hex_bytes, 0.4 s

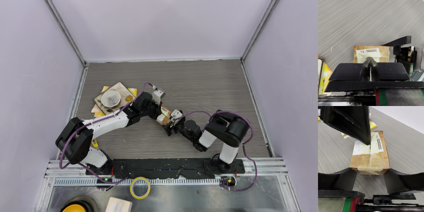R 25 899 425, -70 22 68, 68 -10 73, 81. L -20 838 452, 61 60 51, 73 -17 -67, 0. Camera 944, -3 86 50, 100 3 0

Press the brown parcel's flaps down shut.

7FE7FF7F68067FA7FF89B99085B6C87F886B810FFF
